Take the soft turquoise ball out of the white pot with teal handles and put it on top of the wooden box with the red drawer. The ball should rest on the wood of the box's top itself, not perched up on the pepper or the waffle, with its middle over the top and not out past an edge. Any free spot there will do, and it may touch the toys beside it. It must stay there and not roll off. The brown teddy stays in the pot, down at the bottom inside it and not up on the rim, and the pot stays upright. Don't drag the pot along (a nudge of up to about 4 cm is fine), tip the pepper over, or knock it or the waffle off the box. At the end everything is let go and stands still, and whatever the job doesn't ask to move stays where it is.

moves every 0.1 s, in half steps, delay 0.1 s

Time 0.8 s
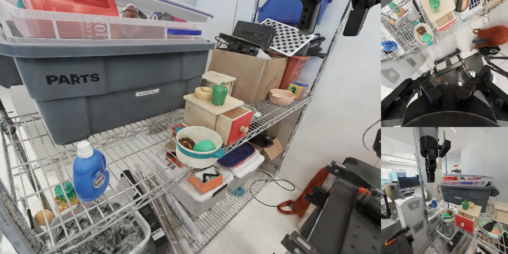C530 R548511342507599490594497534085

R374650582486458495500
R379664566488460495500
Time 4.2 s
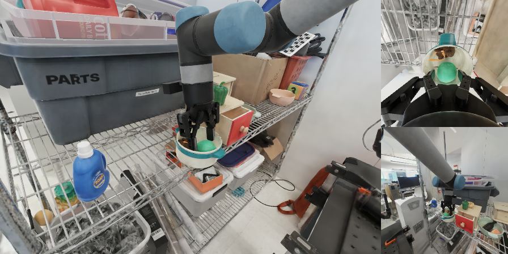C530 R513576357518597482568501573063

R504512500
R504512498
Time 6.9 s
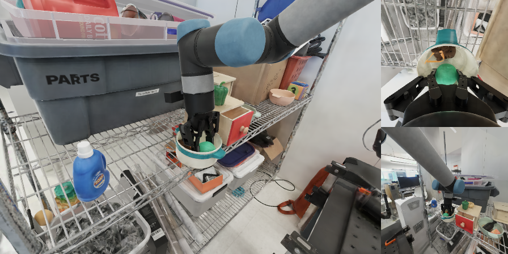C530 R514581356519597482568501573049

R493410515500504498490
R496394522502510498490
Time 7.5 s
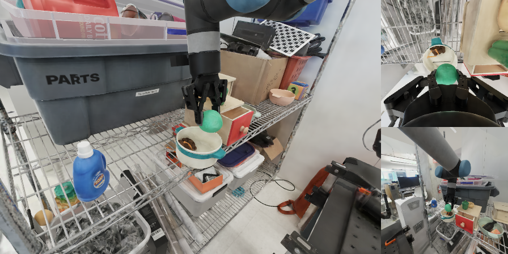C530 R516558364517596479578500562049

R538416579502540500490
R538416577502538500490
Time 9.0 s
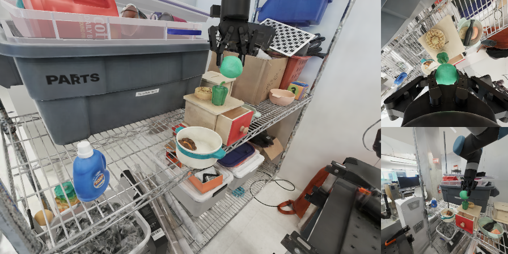C530 R529531392505596474599500516049

R512510529500532500490
R510512529500530500490
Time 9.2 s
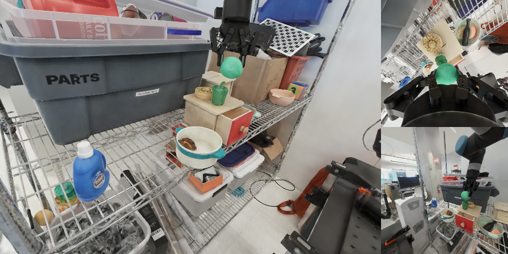C530 R530532394502596474600499507049

R512514529500530500490
R510516529500530500490
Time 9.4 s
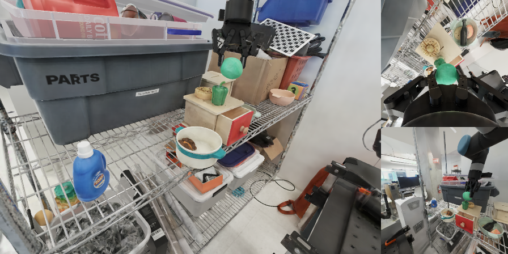C530 R531533396500596473600499497049

R512516529500532500490
R510518527500532500490
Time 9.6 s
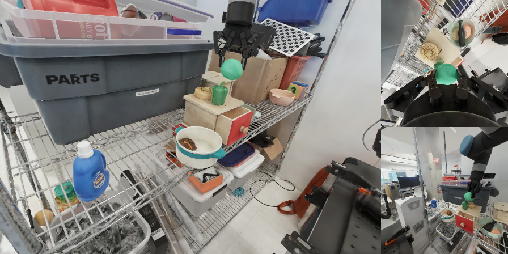C530 R532535399497596474599499487049

R510520525500530500490
R508524523500530500490
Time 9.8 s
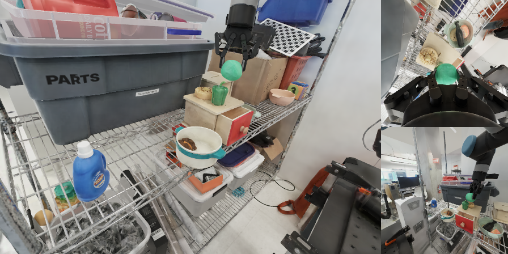C530 R533536401495596474597499477049

R510526523500530500490
R508530519500530500490
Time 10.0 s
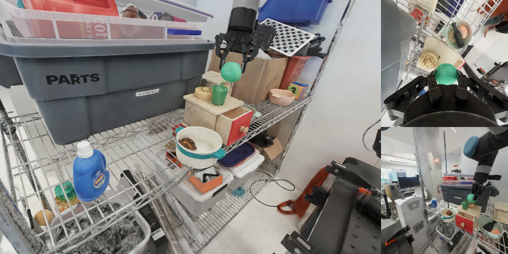C530 R533538403492596475595499468049

R507532517500530500490
R507532513500530500490
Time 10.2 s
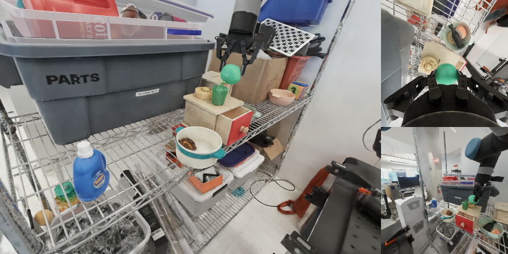C530 R534540405490597476591500459049

R507532513500530500490
R505534510500518500490
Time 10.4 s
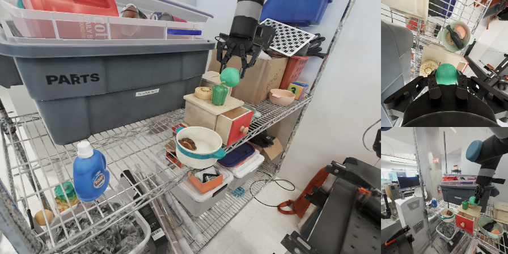C530 R534543406488597477587500451049

R505536508498508500490
R504536504
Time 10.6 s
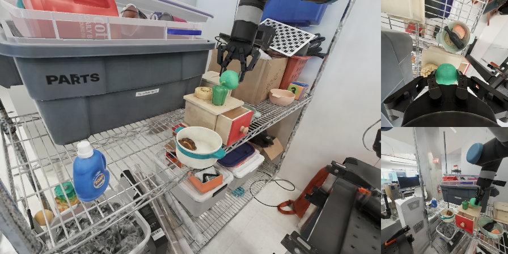C530 R535545407486597478584500446049

R504536504
R502530502
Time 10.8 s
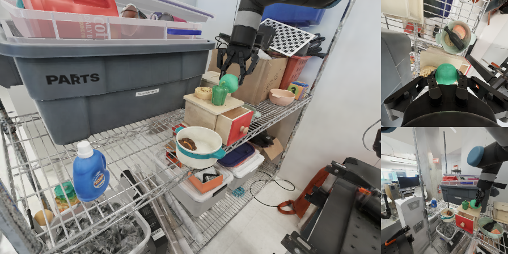C530 R535548408486596477584499446049

R502528502
R502522500
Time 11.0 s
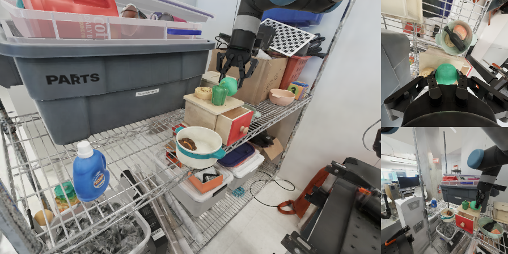C530 R535551408486596478584499446049

R502518500
R502514500
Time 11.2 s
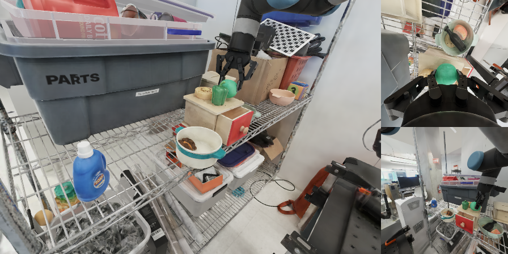C530 R535552408486596478584499446049

R502512500
R502510500500500500523
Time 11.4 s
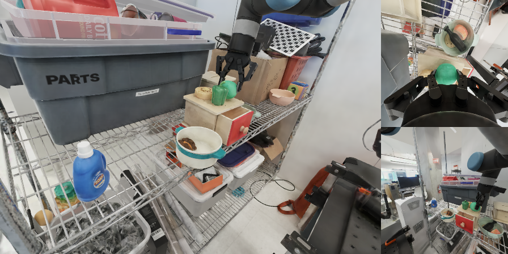C530 R535553408486596478584499446049

R502506500500500500523
R502504500500500500523
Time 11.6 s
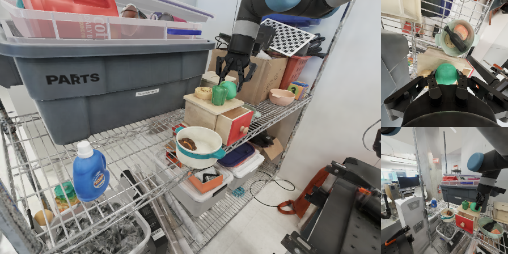C530 R535554408486596478584500446052

R502502500500500500516
R502488500
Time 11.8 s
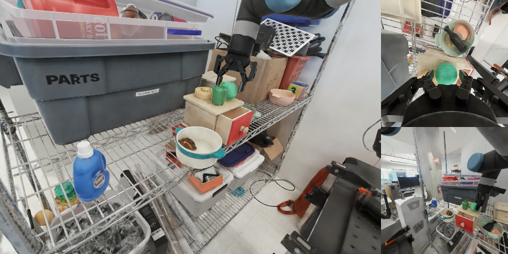C530 R535554408486596478584500446070

R502474500
R500440500
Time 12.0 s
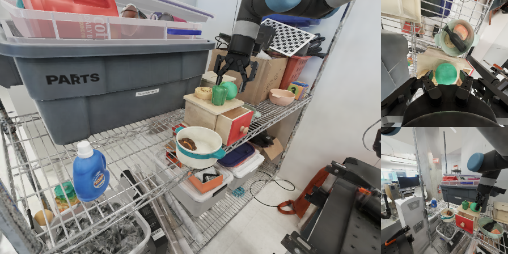C530 R535553408486596477584499446072

R500414502
R500400502
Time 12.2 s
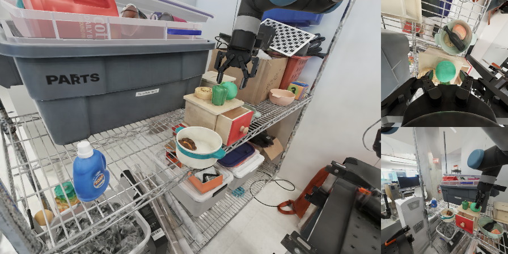C530 R535549408486596477584499446072

R500404502
R500436502
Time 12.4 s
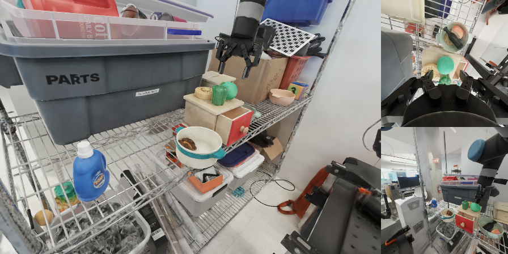C530 R535539408486596477584499446072

R500466502
R500488502
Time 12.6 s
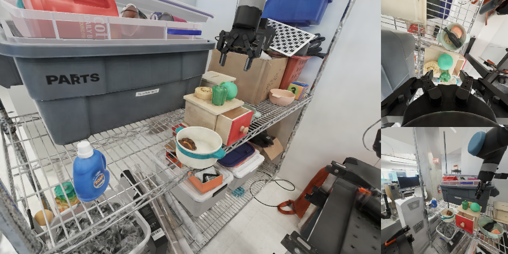C530 R535536408486596477584499446072

R500490502
R500490502
R500490502
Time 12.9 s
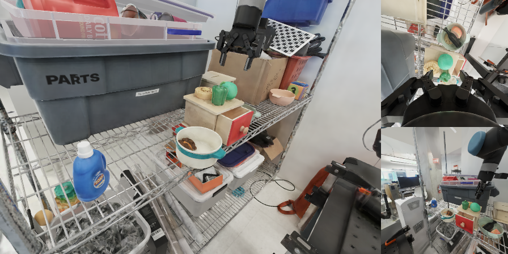C530 R535535408486596477584499446072

R500492502
R500496500
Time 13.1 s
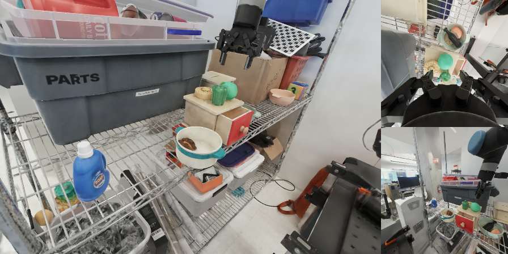C530 R535535408486596477584499446072

hold
hold
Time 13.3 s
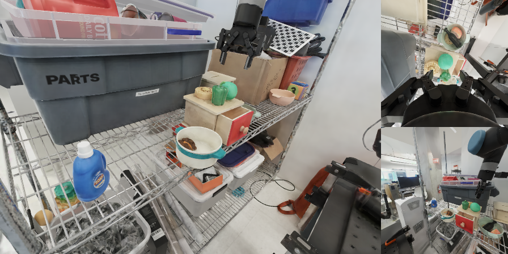C530 R535534408486596478584500446072

hold
hold
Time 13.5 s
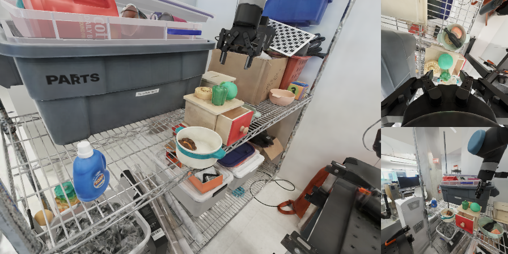C530 R535534408486596478584500446072

hold
hold
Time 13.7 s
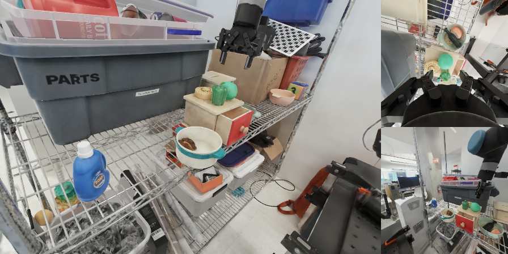C530 R535534408486596478584500446072

hold
hold
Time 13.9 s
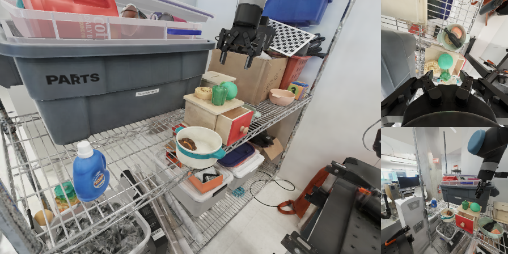C530 R535534408486596478584500446072

hold
hold
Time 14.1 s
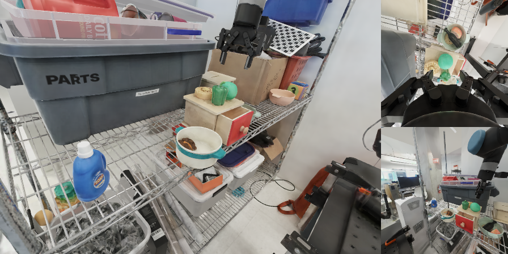C530 R535534408486596478584500446072

hold
hold
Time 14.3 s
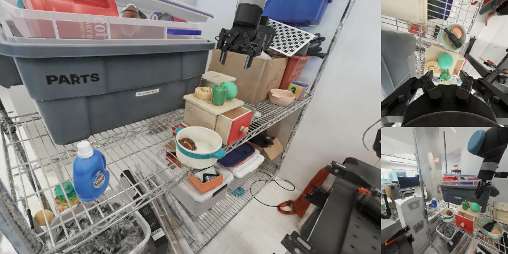C530 R535534408486596478584500446072

done
